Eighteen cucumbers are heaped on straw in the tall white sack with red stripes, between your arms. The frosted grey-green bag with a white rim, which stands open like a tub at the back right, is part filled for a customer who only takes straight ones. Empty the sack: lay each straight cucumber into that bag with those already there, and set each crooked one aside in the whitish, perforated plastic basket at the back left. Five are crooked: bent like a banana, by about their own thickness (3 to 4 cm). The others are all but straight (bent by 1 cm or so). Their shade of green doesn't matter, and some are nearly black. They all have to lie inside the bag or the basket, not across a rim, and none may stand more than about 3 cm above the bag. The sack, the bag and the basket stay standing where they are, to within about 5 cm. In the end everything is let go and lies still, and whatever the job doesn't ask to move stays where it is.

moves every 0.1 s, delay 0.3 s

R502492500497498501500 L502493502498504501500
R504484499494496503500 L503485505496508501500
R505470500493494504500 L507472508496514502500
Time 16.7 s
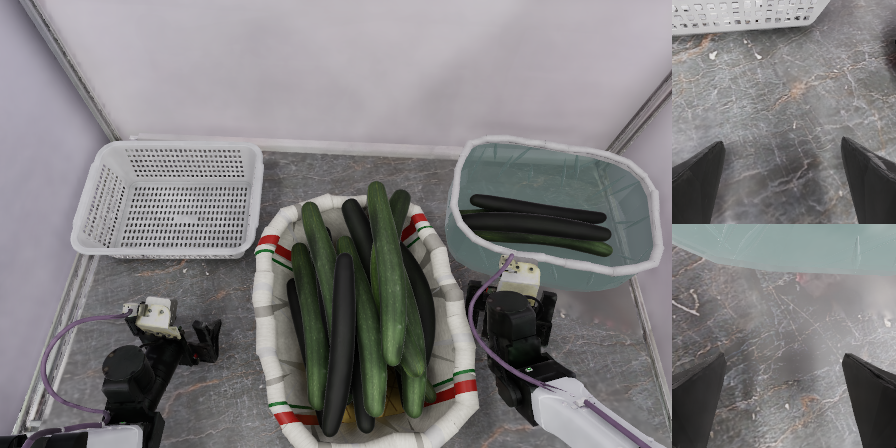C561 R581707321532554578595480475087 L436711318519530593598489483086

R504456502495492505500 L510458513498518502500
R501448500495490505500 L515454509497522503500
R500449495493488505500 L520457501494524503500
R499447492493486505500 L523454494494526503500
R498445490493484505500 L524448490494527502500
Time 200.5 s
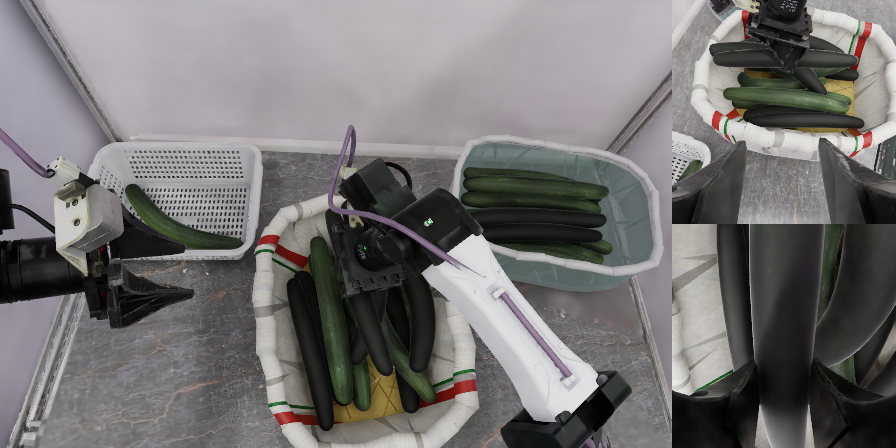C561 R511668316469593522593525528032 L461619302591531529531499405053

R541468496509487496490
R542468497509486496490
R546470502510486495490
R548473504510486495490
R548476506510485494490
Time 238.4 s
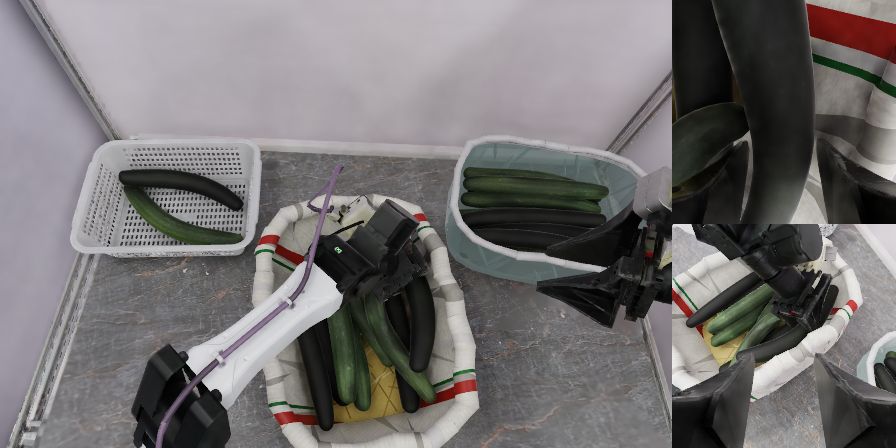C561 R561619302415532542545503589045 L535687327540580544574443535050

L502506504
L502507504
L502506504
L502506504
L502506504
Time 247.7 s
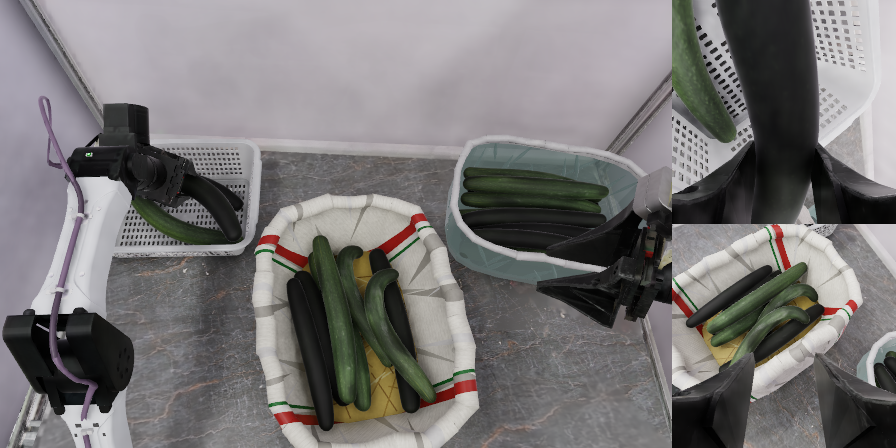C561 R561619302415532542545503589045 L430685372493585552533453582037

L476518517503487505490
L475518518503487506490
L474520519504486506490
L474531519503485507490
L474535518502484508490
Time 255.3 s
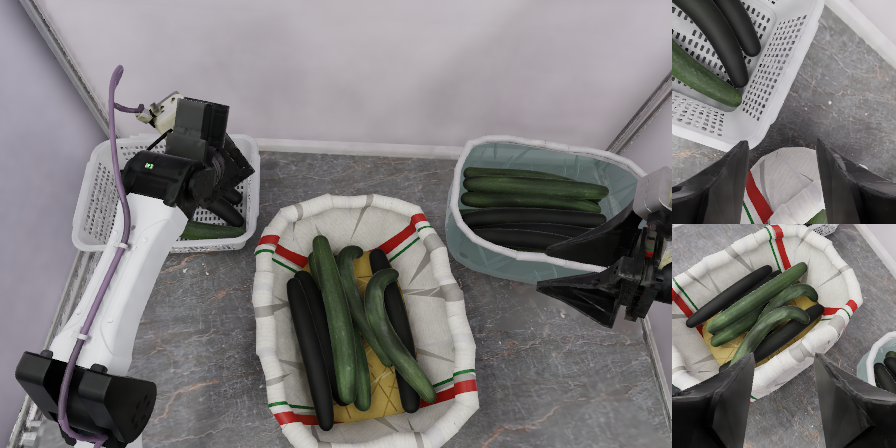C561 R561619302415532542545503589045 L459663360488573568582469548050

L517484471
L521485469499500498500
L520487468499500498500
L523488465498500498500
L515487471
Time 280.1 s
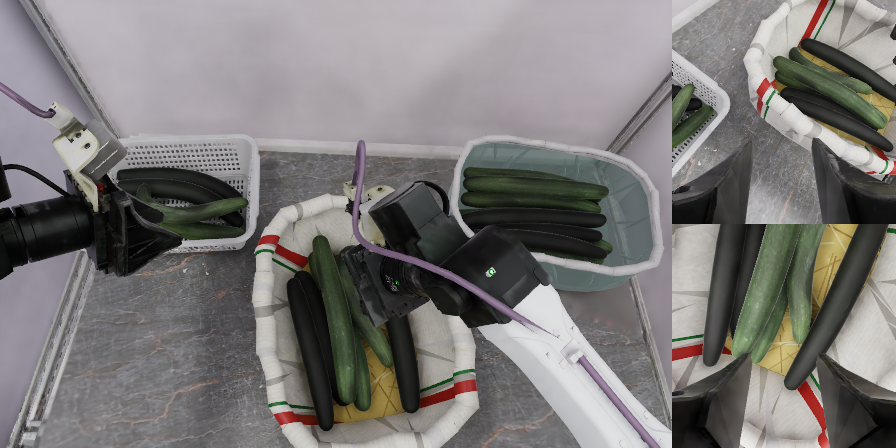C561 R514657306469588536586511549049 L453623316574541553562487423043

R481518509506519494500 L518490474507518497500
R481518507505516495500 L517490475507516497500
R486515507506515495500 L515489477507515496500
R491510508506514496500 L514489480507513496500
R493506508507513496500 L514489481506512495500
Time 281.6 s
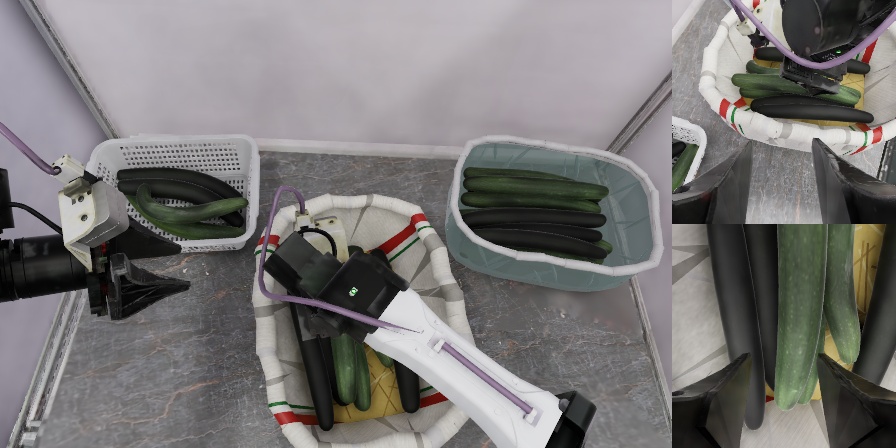C561 R501675305493591541598498520049 L459622304588535533535500406043

R502498504505502497500 L508492493500505495500
R502498504504502497500 L507492494500504496500
R501499503503501498500 L505495497500503497500
R501499503 L503498500
hold
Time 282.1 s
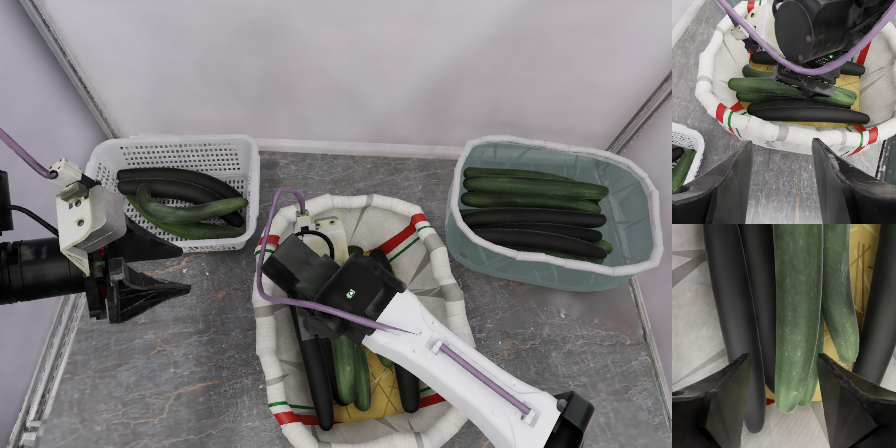C561 R501675306496590543598496519049 L460620302590532531533500405043

L500501502
hold
hold
hold
hold
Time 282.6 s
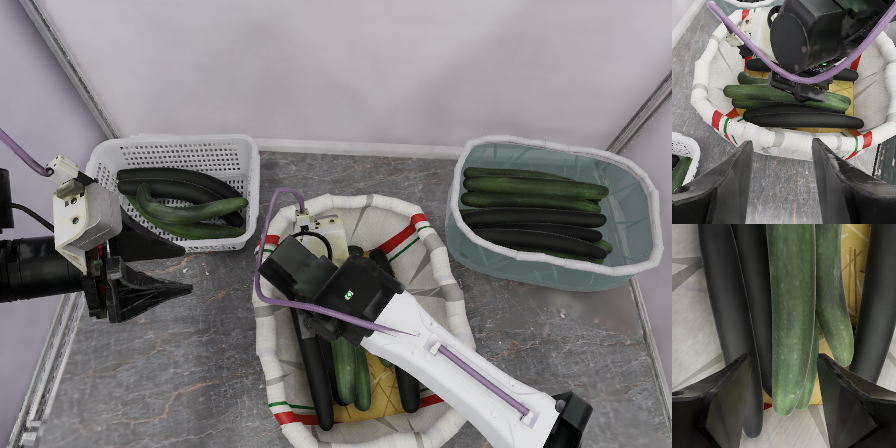C561 R501674307497589545598494518049 L461619302591530529531498405043

hold
R502509500498501498505
R505518501496501495505
R506527501495501493500
R508533501493502492500
R510535501493502491500
R512536501493502491500
R512533500493502491500
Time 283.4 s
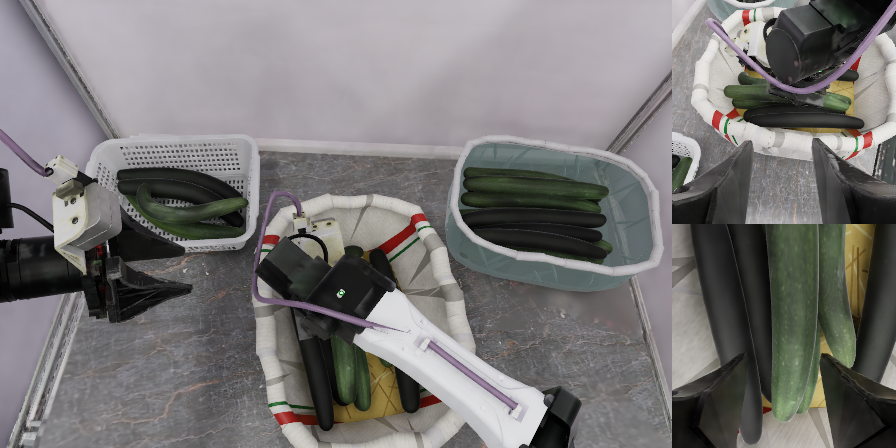C561 R501680307501591542598491518054 L461619302591530529531498405043

R512529501494502492500
R511522502496503494500
R510517502496503496500
R509514501497502497500
R509514501497502497500
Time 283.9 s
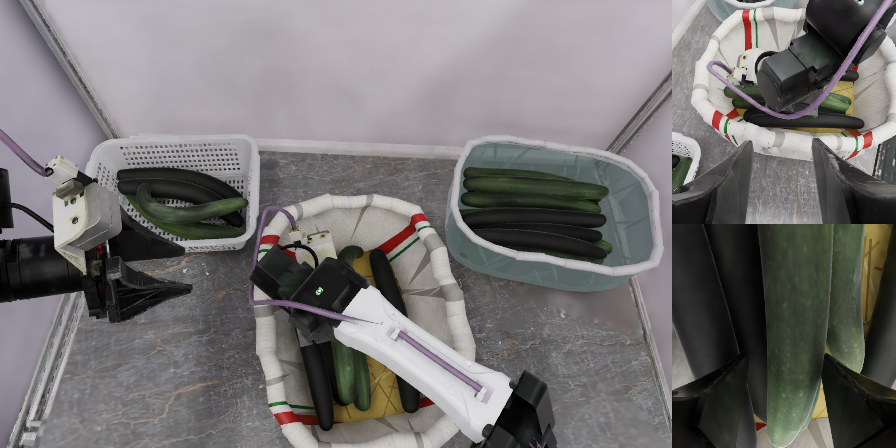C561 R502689306509593537597483518054 L461619302591530529531498405043

R509514501497502497467
R509514501497502497467
R510514502497502496475
R505515500496502498487
R505515500496502498487
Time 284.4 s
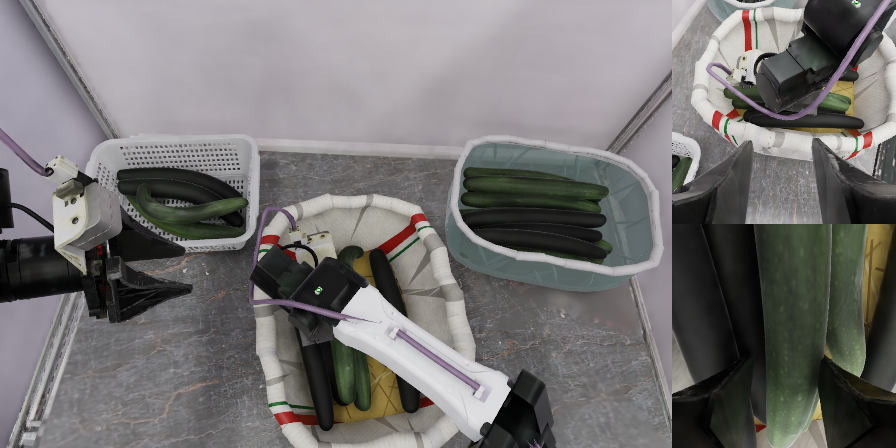C561 R503689307510592537597482518035 L461619302591530529531498405043

R505515500496502498487
R504510500497502499490
R503505500498501501490
R502497499499501503490
R502488499501501504490
R503475501502501506490
R504461502503501507490
R506448504505501509490
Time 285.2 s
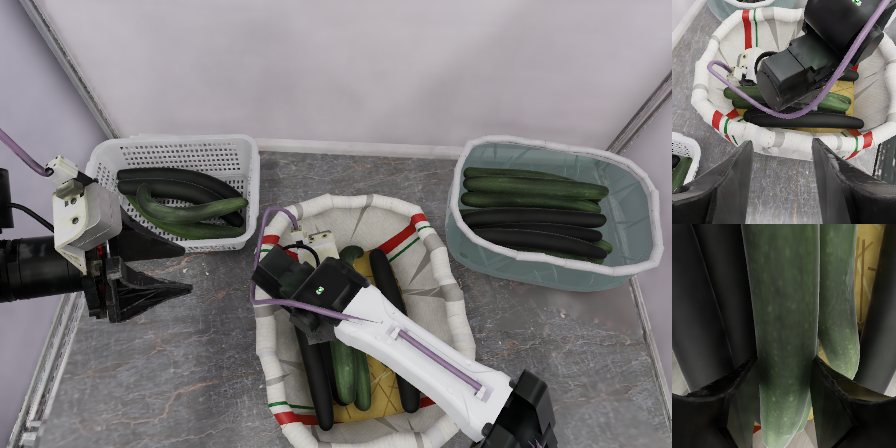C561 R503689307510592537597482518035 L461619302591530529531499405043

R508434506507501511490
R507431507509500512490
R508432504509499512490
R507443501508499510490
R506452499507498509490
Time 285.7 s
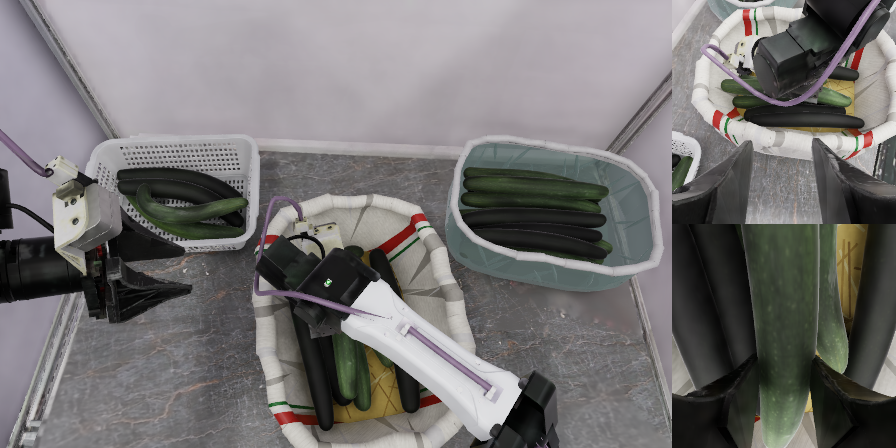C561 R504682309508592539598485515035 L461619302591531530531499405043

R504459498506498508490
R503463499506498507490
R503463499506498508490
R502463500506498508490
R501466500506498508490
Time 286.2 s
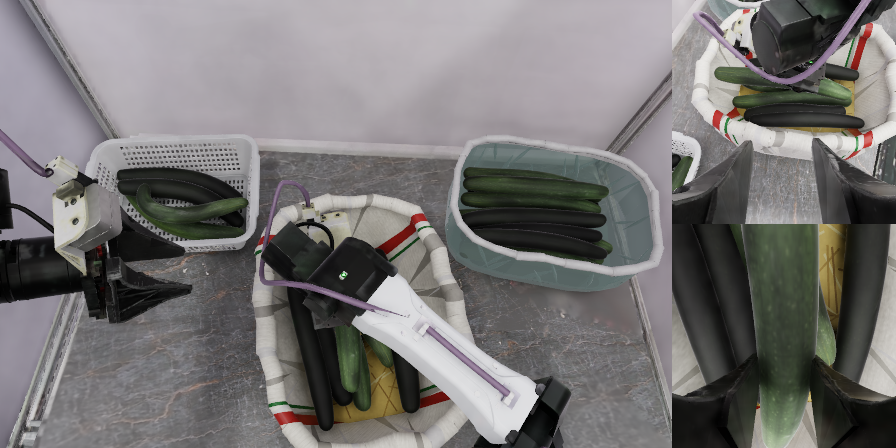C561 R506677309507591540598487515035 L461619302591531530531499405043

R501472500505499506490
R501484500503499504490
R500497501
R499507501
R498510501
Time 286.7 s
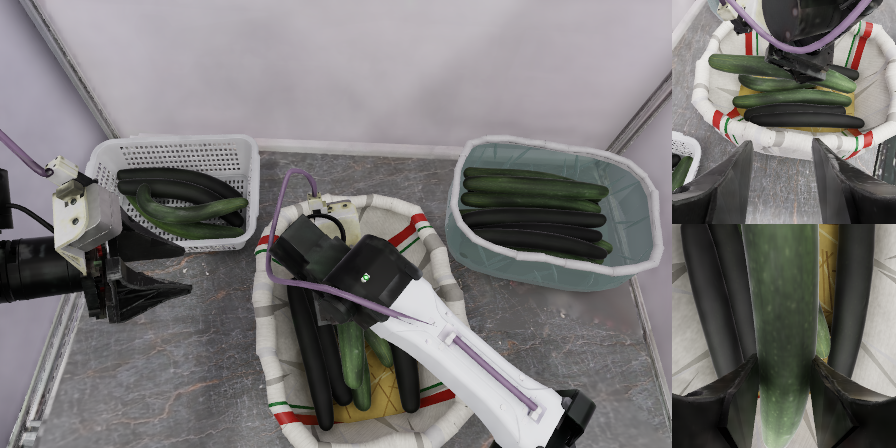C561 R506666309499589546599494516035 L461619302591531530531499405043

R498510501
R498510501
R498510501
R497508501
R497506502
R497505502
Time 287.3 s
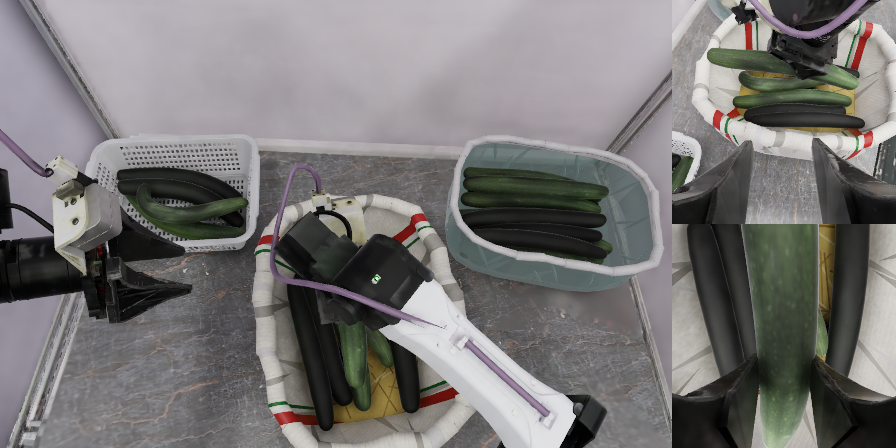C561 R507666308499589545598493516035 L461619302591531530531499405043

R497504502
R498502501
hold
hold
hold
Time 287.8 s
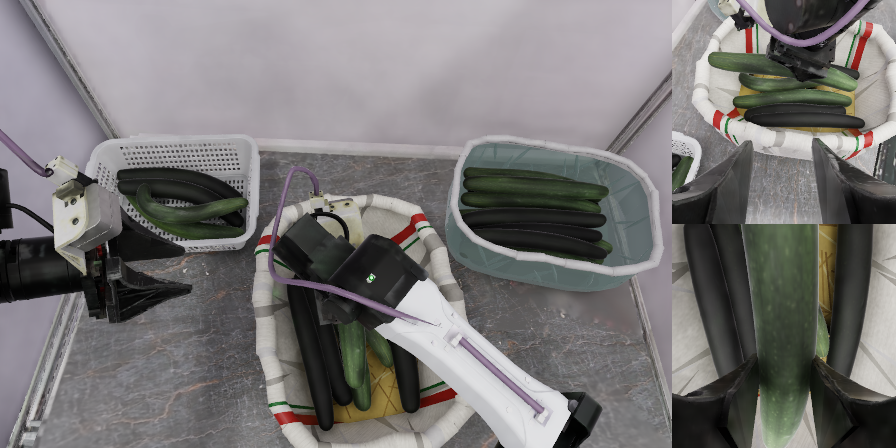C561 R506667309499589545598493516035 L461619302591531530531499405043

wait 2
R510494504499498500490
R521489508498496499490
R533484512497494499490
R542478514497493498490
R540476509498492499490
R540471505499491499490
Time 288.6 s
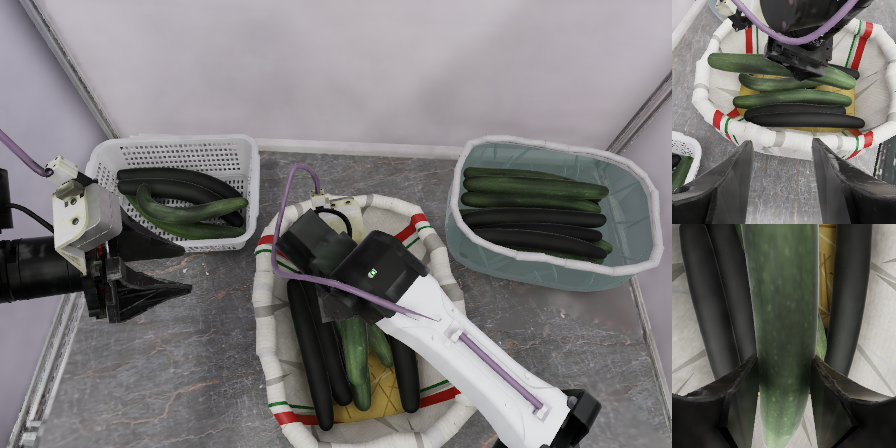C561 R511668313500591542598492518035 L461619302591531530531499405043

R540468503500490500490
R544466504501490500490
R547468506501490500490
R549469508502490499490
R548471508502489499490
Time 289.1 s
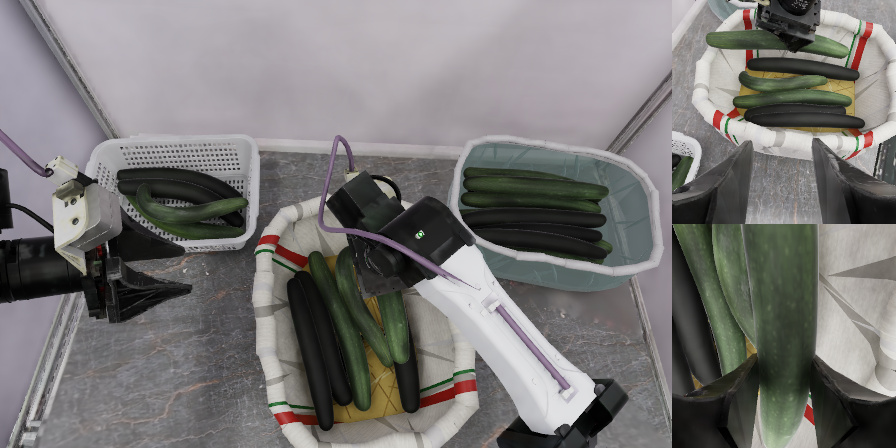C561 R524665318500592538597490524035 L461619302591531530531499405043

R534476503502490499490
R533478503502490499490
R533479505502489499490
R539479508503489499490
R533478505503491500490
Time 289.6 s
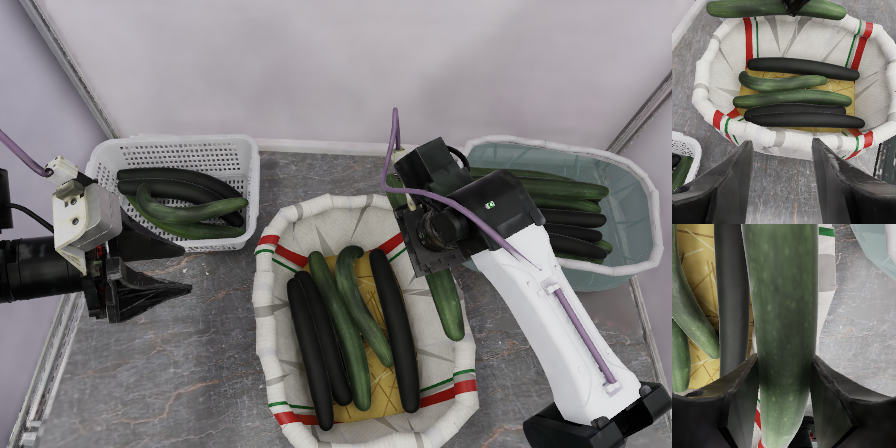C561 R541661324501593537595487530035 L461619302591531530531499405043

R535480507504491499490
R533482508504489499490
R536484511505487499490
R528484509505489500490
R530486512506489500490
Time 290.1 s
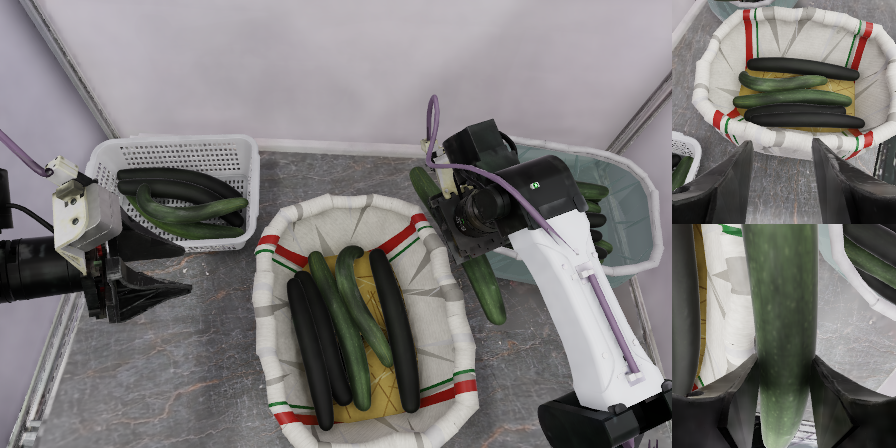C561 R554661329502593536591484537035 L461619302591531530531499405043

R529489514506488499490
R532491517506487499490
R524491513505489499490
R527494516505489499490
R527499519505487498490
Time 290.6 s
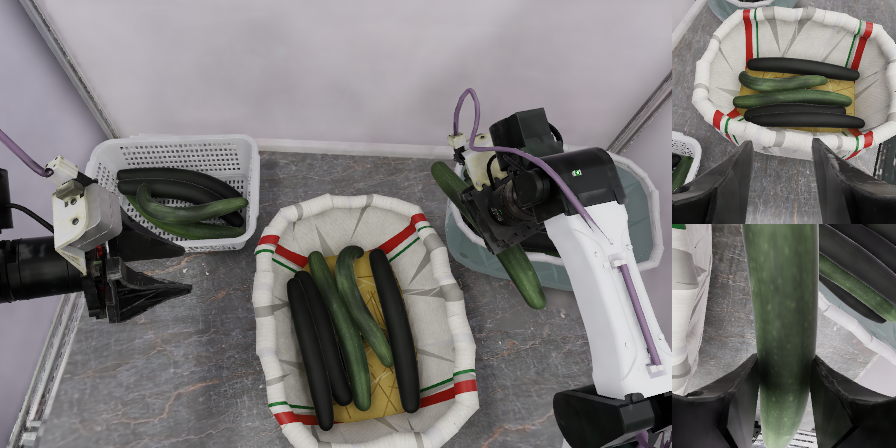C561 R570661335501593537587481546035 L461619302591531530531499405043

R530503524505486498490
R523504520504488498490
R524509522504488498490
R523513525503486498490
R526516529503484498490
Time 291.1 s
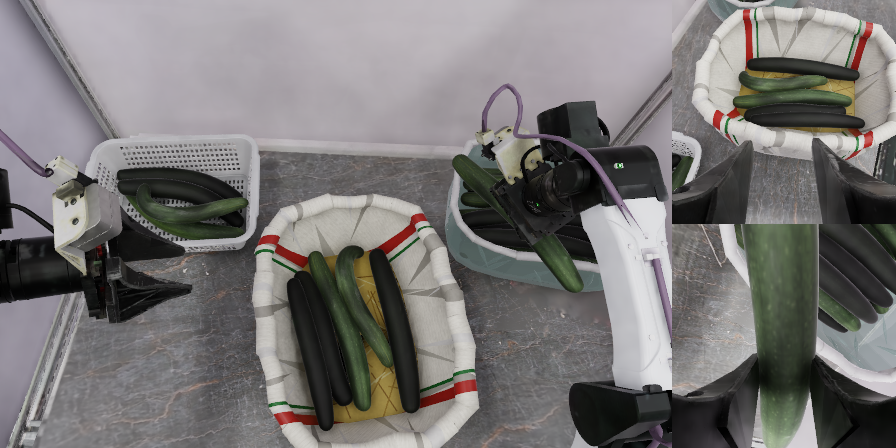C561 R582661340501591541581476553035 L461619302591531530531499405043

R519512525503487499490
R521512527505487498490
R520510528507485498490
R523511532508483498490
R516511526506486499490
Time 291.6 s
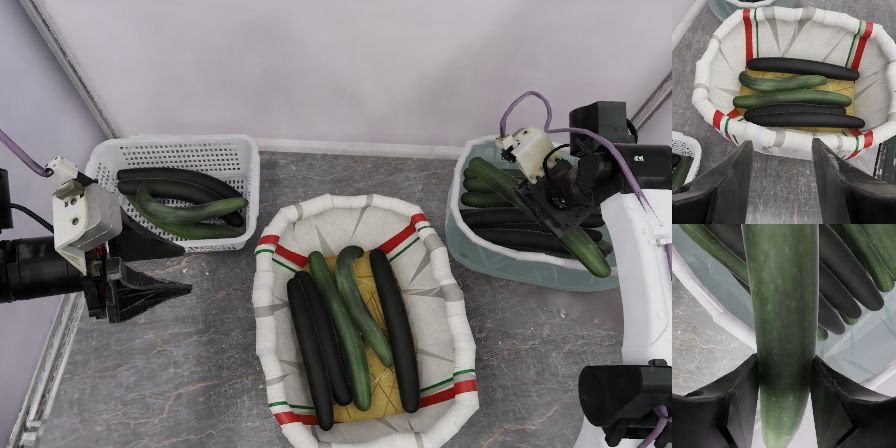C561 R594668346501592539574473561035 L461619302591531530531499405043

R517517528505486498490
R515520530505484498490
R514520532506482498490
R513525535507480498490
R513527537507479498490
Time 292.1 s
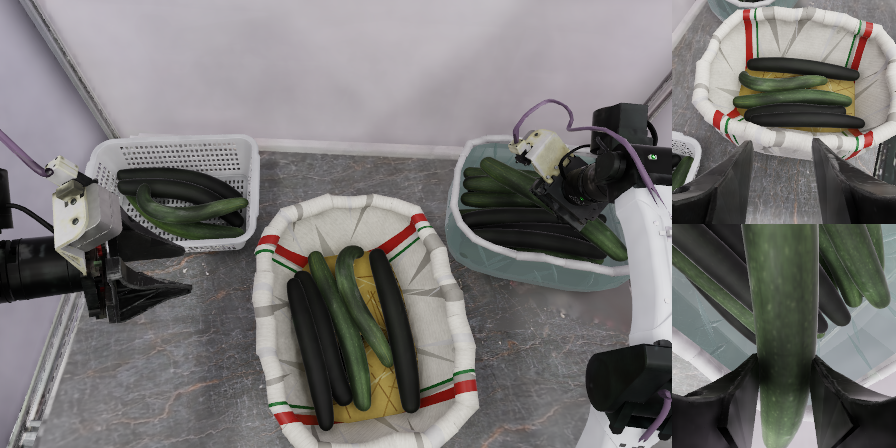C561 R603673354499590543564467570035 L461619302591531530531499405043

R507521532507480498490
R501523534508478499490
R496523535509476499490
R493514529509480500490
R491519527507481500490
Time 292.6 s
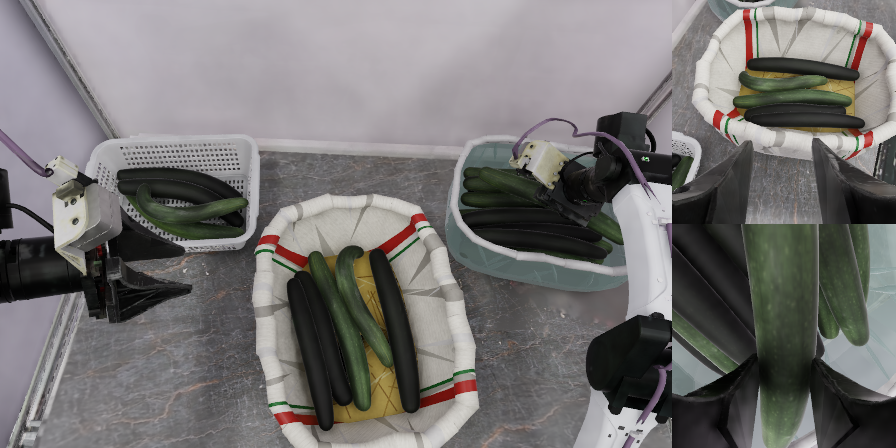C561 R610686363495590544548464580035 L461619302591531530531499405043

R490522525506481501490
R491522520506485502490
R492521515505489503490
R494513509505493503490
R495505509505495503490
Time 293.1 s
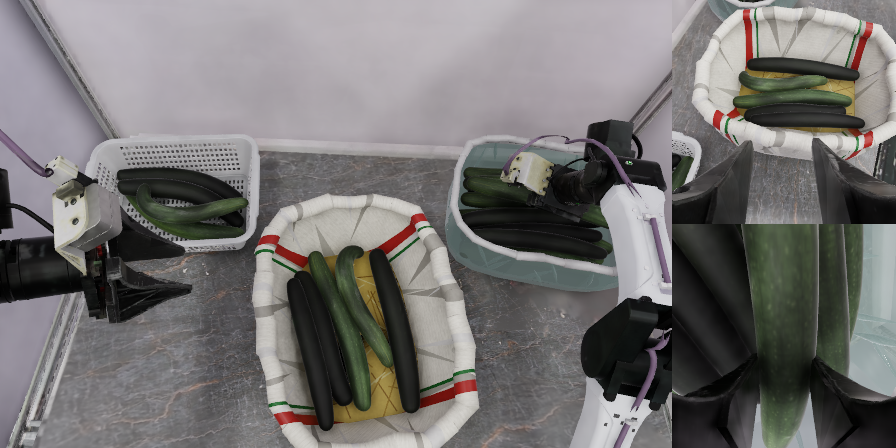C561 R610695371488588546530459586035 L461619302591531530531499405043

R494501507505496503514
R494500505503496504514
R494500503503497504512
R493502498500497504500
R493502498500497504500
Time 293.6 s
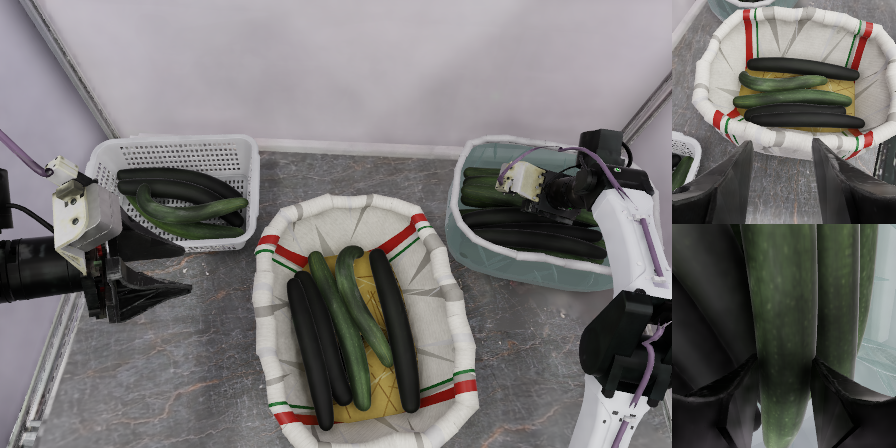C561 R610699374488586549526455586047 L461619302591531530531499405043

R493502498500497504500
R493502498500497504500
R493500497500498504500
R493498496499498503500
R492489493
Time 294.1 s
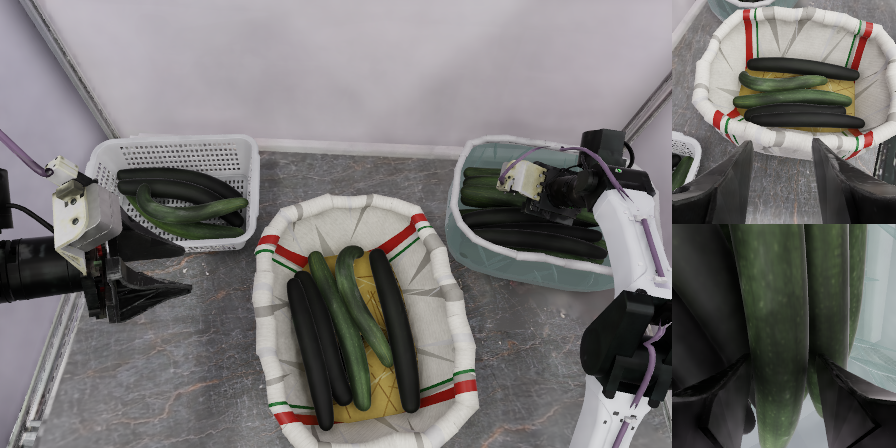C561 R610699374486586549525455586048 L461619302591531530531499405043

R492481490
R487466487500506503500
R483452486503512505500
R479437487507519506500
R475430487509524508500
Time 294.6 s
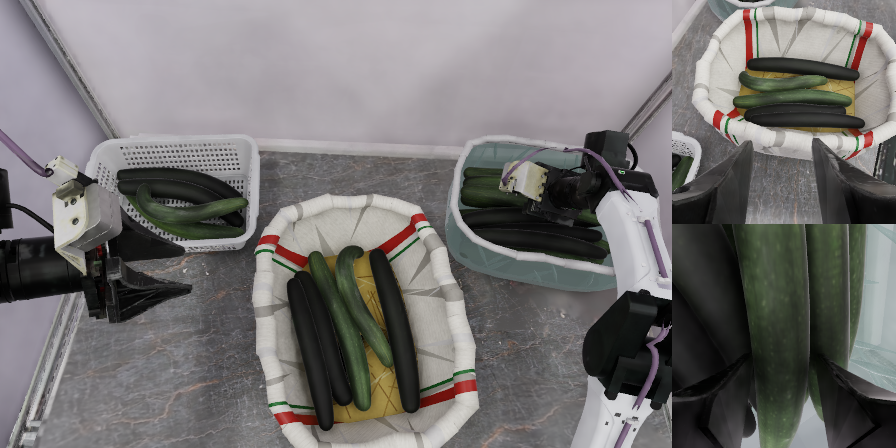C561 R609699373483586549526456586048 L461619302591531530531499405043

R476432489510527509500
R479439492510529510500
R483448492509530511500
R486453493509531511500
R488459493509530511500
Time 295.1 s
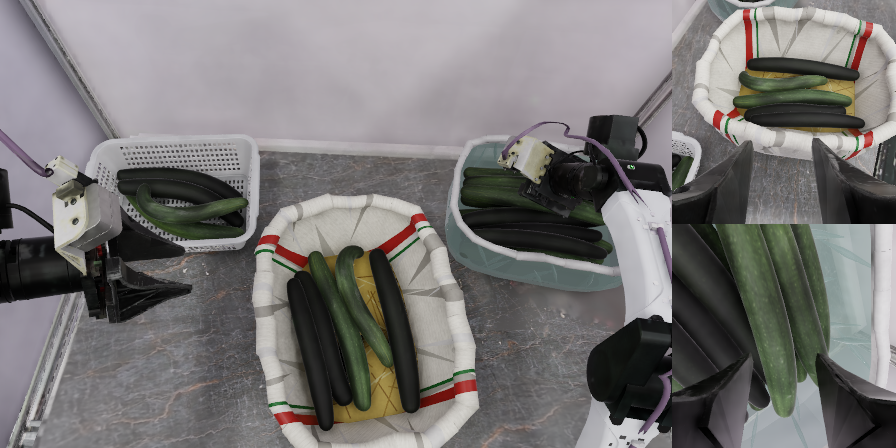C561 R600677370486578561547451574048 L461619302591531530531499405043

R490461494510529510500
R495470495508522507500
R500477498506517503500
R504483499505512501500
R505487499503509499500
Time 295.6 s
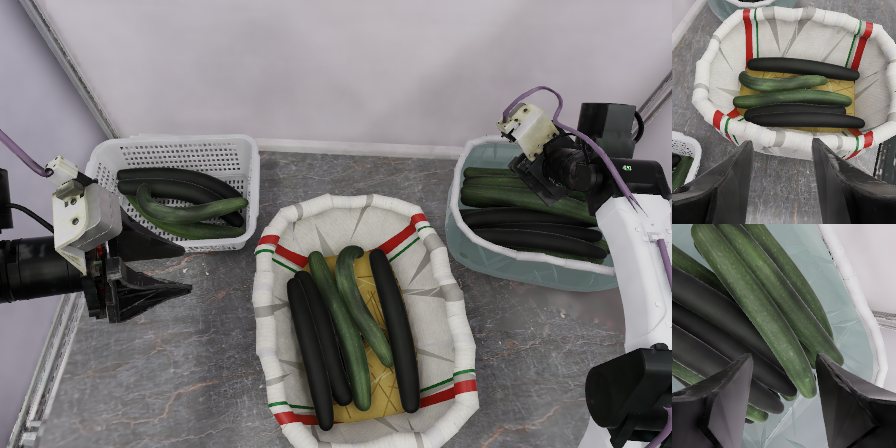C561 R592665368494571570571454553048 L461619302590531530531499405043

R504487499503507499500
R503487499503506498500
R502487499503505498500
R501487500503503498500
R501488500503502499500
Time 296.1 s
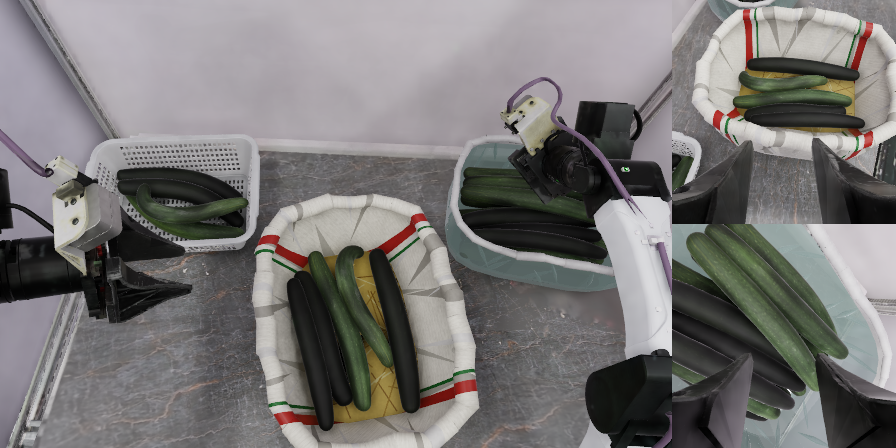C561 R593665368498571571575454548048 L461619302590531530531499405043

R501491501
R501494501
R501496502
R500498502
hold
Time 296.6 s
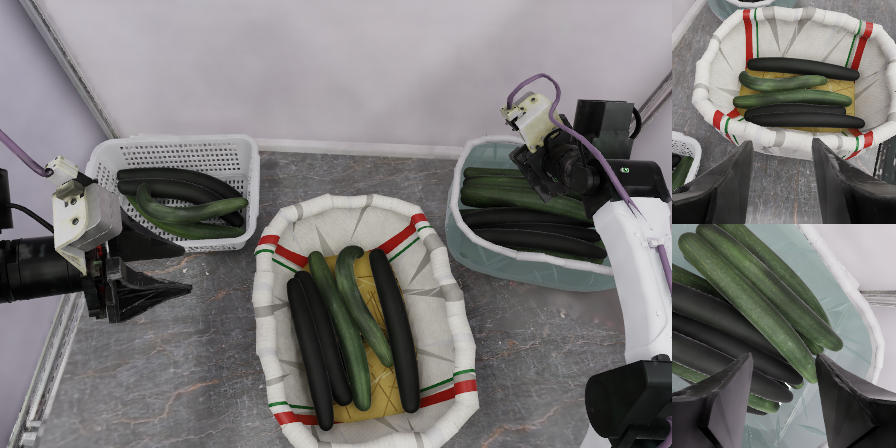C561 R593662368501569572575452545048 L461619302590531530531499405043

R500502501
R500504500
R500504500
R500504500
R500504500
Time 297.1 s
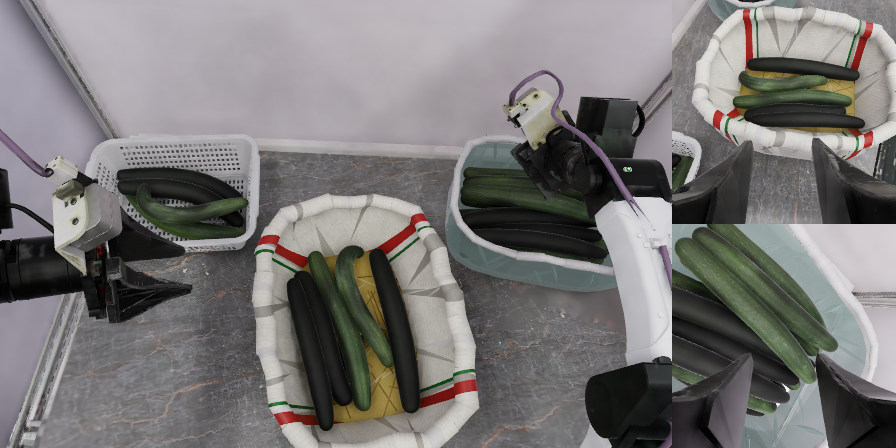C561 R593661368501568573575451544048 L461619302590531530531499405043

R500504500
R501504500
R491503494498501502500
R481502487496502504500
R469502479495503506500
R459501471493503507500
R464501470493504507500
R466501468492505507500
R469504467491506507500
R468508465489506507500
R464510462489505507500
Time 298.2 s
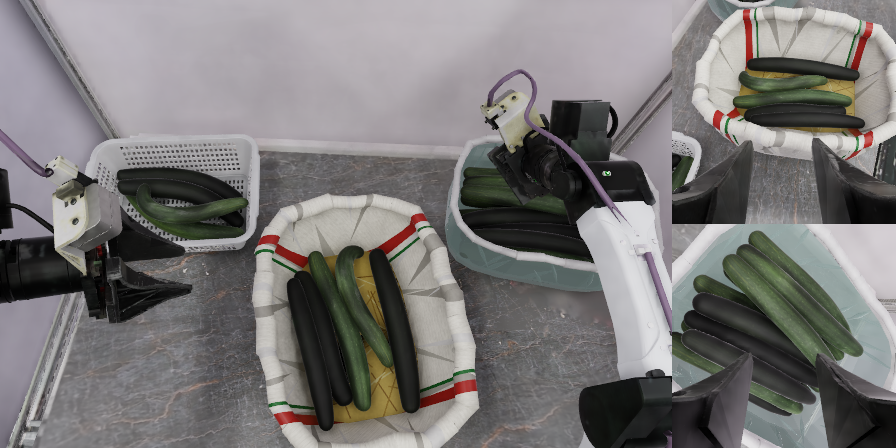C561 R579659363496569572579458545048 L461619302590531530531499405043

R463509461489505507500
R464509460489505507500
R475507469491505506500
R476508469490506505500
R475510467490506505500
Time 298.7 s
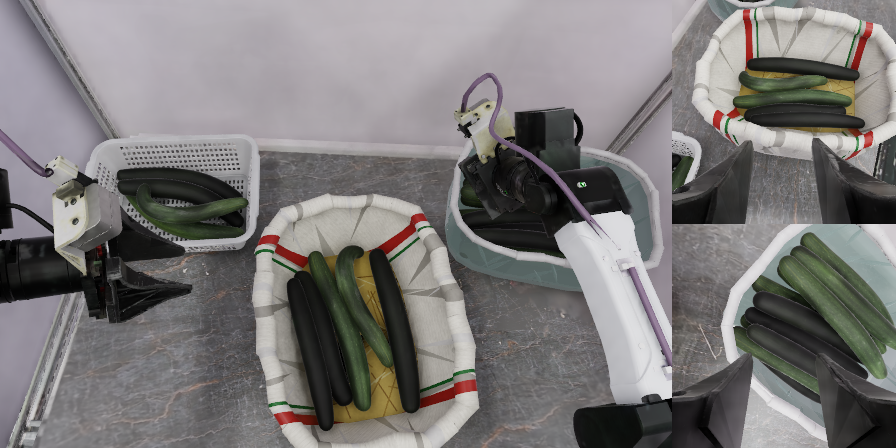C561 R564659354491574567583469546048 L461619302590531530531499405043

R470511463489506506500
R475508468491504505500
R476507467491505505500
R476508467490506505500
R471511463489506505500
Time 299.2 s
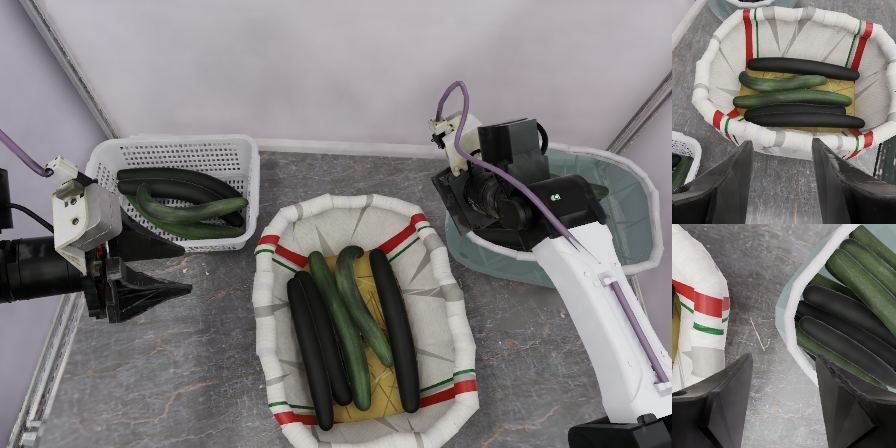C561 R551659345486577562586479546048 L461619302590531530531499405043

R476511468490505504500
R477511467490505503500
R478511467490506504500
R474512463489506504500
R479511468490505503500
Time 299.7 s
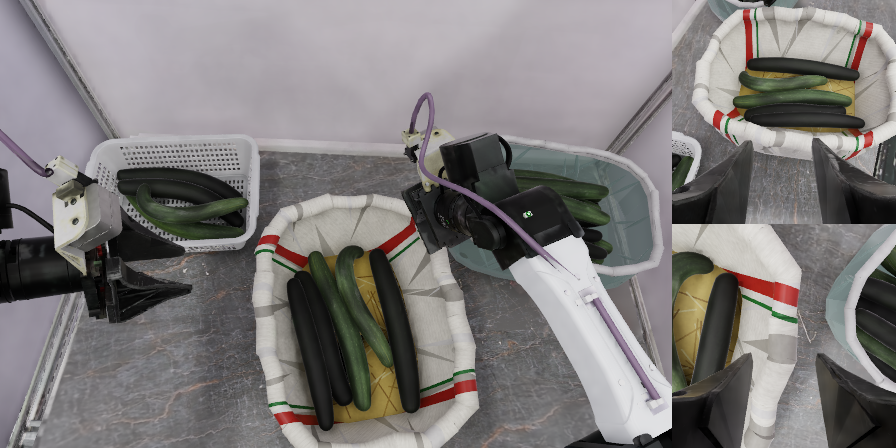C561 R540660337481580558589489544048 L461619302590531530531499405043

R479511467490505502500
R479512467490506502500
R474514463489506503500
R480513468491505502500
R481513468491505501500
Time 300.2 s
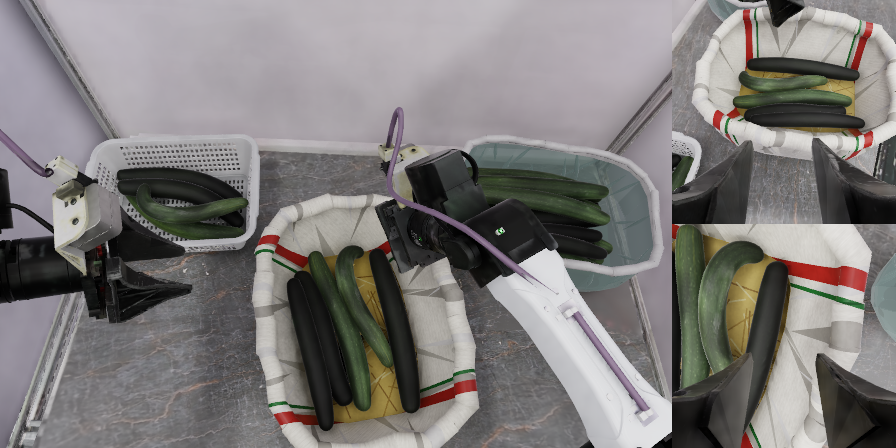C561 R527661327476582552591500542048 L461619302590531530531499405043

R481513468491506501500
R476513465490506502500
R482513469491505500500
R482516469491505500500
R482518469490506499500
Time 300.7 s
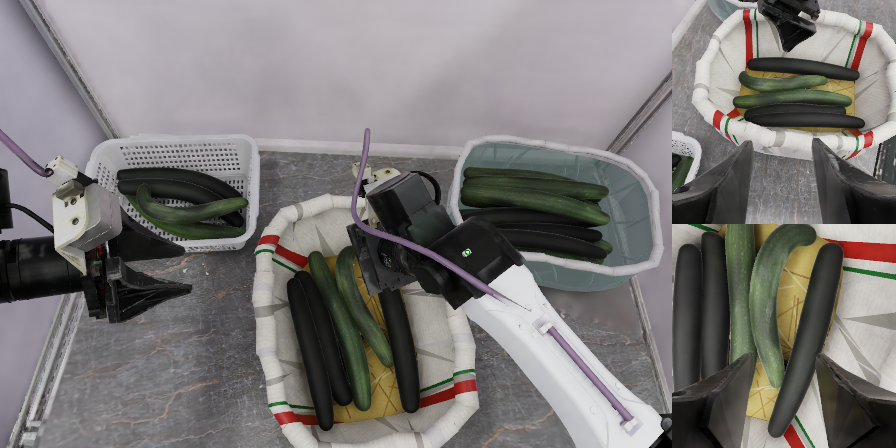C561 R516663318472584547591508540048 L461619302590531530531499405043

R477521465490506499500
R484518473492505498500
R485522475492505497500
R488524479492506497500
R487526478492506496500
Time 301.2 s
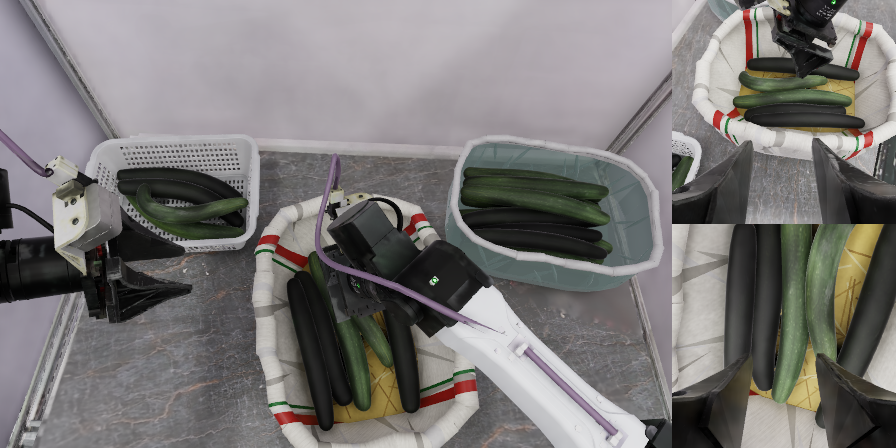C561 R504665307468585541591517537048 L461619302590531530531499405043

R485527479492504496500
R488526483493504496500
R492527488494505495500
R494526491495505495500
R494525492496504494500
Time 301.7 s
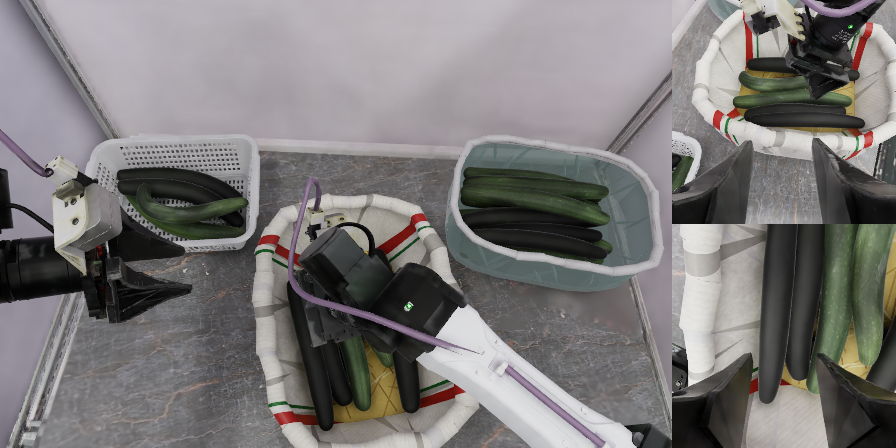C561 R498667301467586538592521534048 L461619302590531530531499405043

R495524493496504494500
R496524494496503494500
R497523494497503494500
R497522495497503494500
R499521496498503494500
